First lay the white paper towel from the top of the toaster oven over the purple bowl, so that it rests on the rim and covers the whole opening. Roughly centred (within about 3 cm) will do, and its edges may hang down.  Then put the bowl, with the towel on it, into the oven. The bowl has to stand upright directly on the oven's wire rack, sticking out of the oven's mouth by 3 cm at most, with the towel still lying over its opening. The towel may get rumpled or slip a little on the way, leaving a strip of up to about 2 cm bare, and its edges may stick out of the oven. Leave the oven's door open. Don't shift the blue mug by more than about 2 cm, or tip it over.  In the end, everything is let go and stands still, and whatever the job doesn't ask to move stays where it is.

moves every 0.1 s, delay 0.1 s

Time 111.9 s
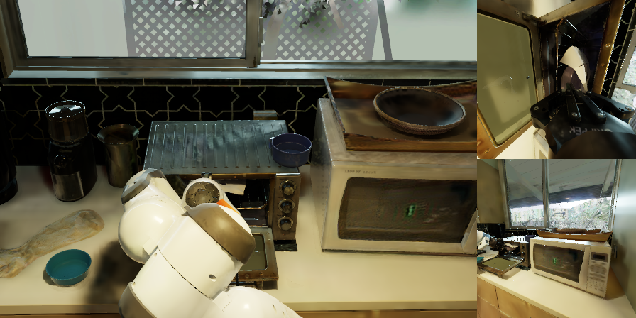C532 R483714545498560580498420560005e484637395

R495501505
R495500505
R497501503
R498501502
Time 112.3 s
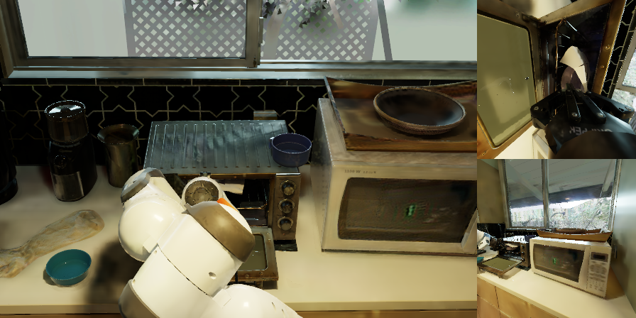C532 R482714546497560580497420560005e484636396

hold
hold
hold
hold
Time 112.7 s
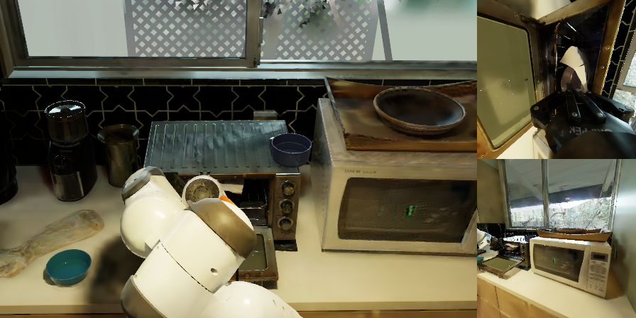C532 R481714547497560580498420560005e484636397

hold
hold
R500500499500499499514
R500500499500499499512
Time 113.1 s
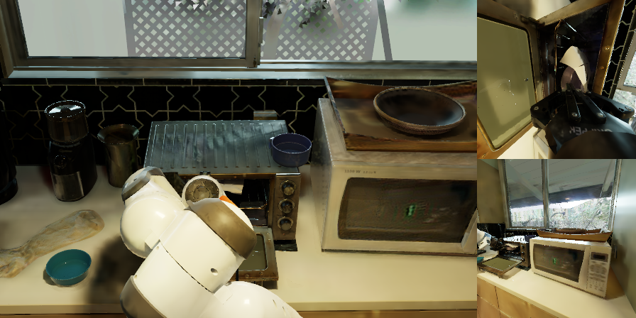C532 R481714547497560580499420560005e484636397

R500500499500500499511
R501499499500500499507
hold
R502500498
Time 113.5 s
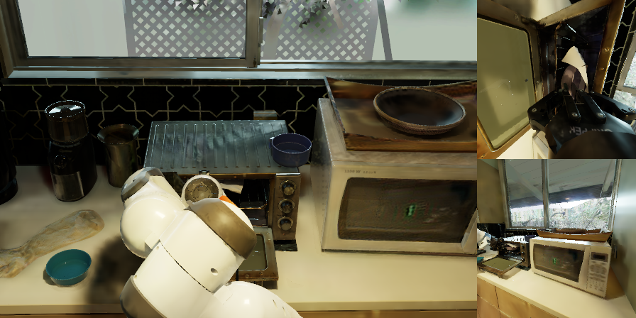C532 R481714547497561580498420560017e484636397

R502501498
R502501498
R502501498
R502500498
R501500498
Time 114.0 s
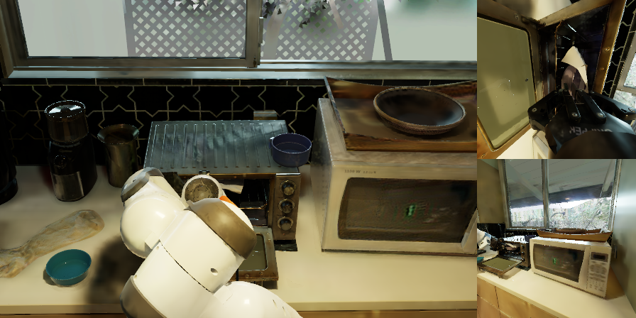C532 R481714547497561579498421561016e484636397

R501497495
R501494492
R501492490
R501492488
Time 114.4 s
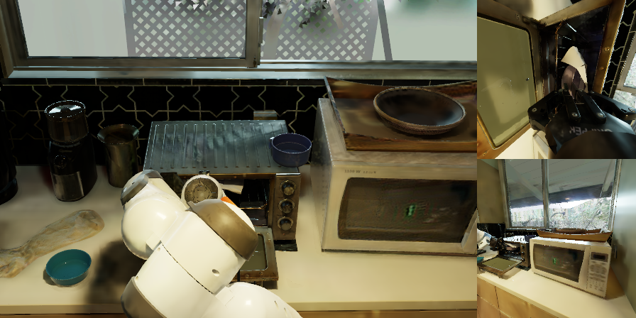C532 R481713546497561579498421561016e485636395

R501489480499500500500
R501486472497500500500
R500484463495500500500e493540429
R501481455494500499500
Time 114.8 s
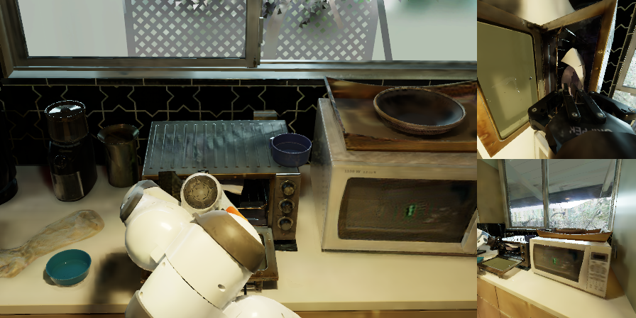C532 R480711541496563578498422563016e487638388

R502480454494501499500
R503481457495501498500
R504484464496501498500
R505489475497501499500
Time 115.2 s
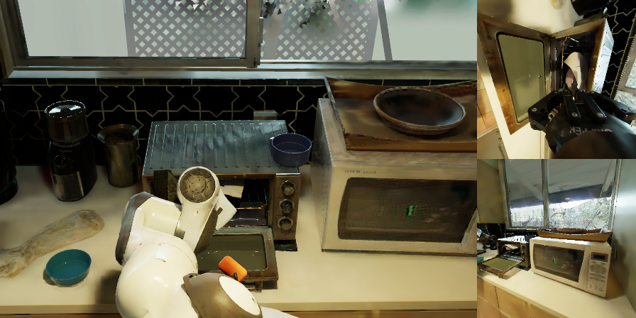C532 R479706530496567574497426567016e486649370

R504492480497501499500
R503495484497500500500
R501495485496500500500
R499496486496499500500
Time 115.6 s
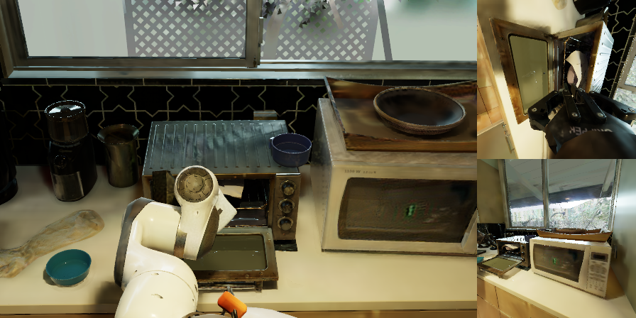C532 R480703524498569573497427568016e486657361

R498496487496499500500
R497496488497499500500
R497497488497499500500
R497497489497499500500
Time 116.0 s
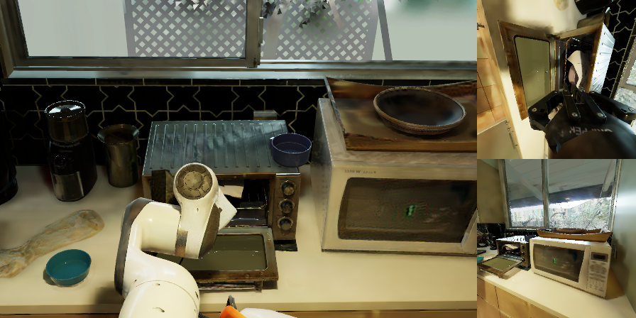C532 R480702521499570571497429570016e487660358

R498498491497498500500
R498499494
R498500496e498505498
R497501497e498504499
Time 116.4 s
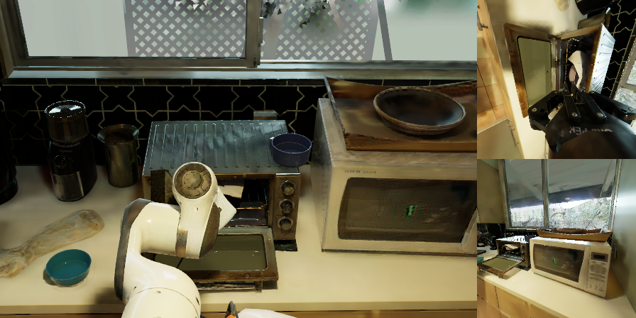C532 R480701519499571571497429571016e488662356

R497501497
R497500498
R498500499
R498499500
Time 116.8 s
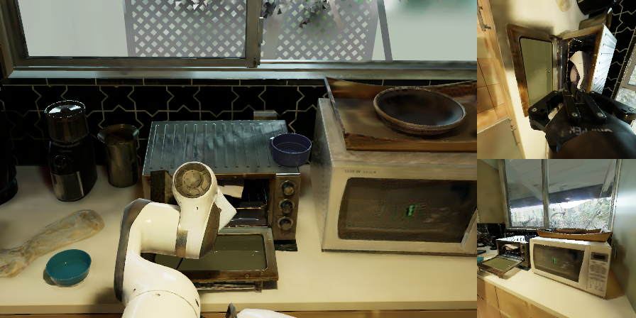C532 R480701518499572570497430572016e488663356

R498499501
R498499502
R498499502
R498499502
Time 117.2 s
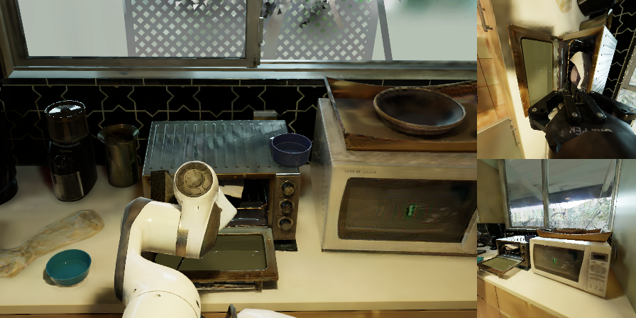C532 R480701518498572569496431572016e488663356

R499499502
R499499502
R499500502
hold
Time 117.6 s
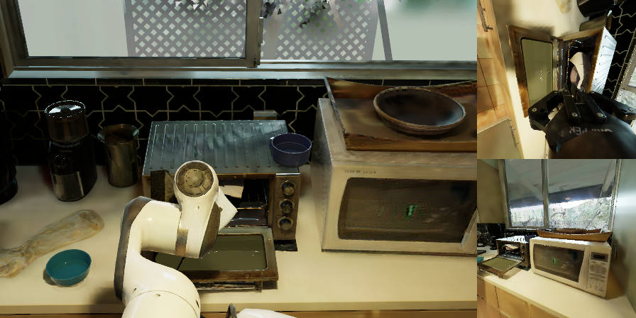C532 R480701518497572569496430572016e487663356

hold
hold
hold
hold
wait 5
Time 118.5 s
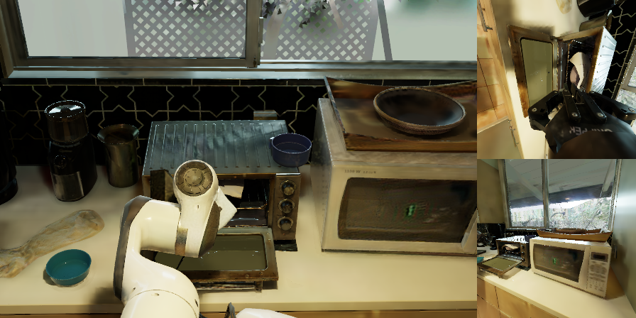C532 R480701518497572569496431572016e487663356

hold
hold
hold
hold
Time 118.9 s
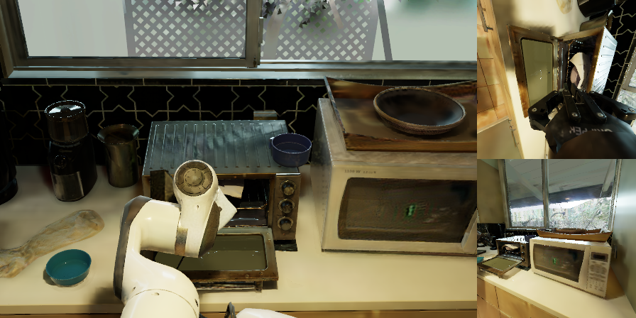C532 R480702518497572569496431572016e487663356

hold
hold
hold
hold
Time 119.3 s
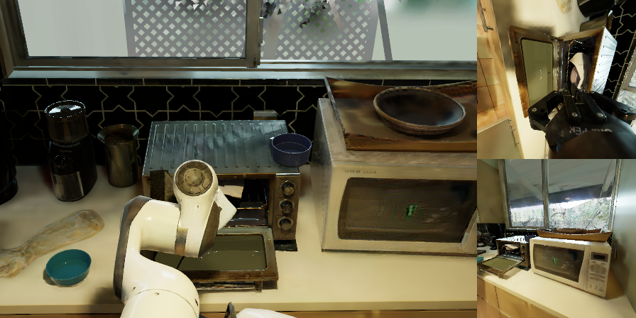C532 R480702518497572569496431572016e487663356

done
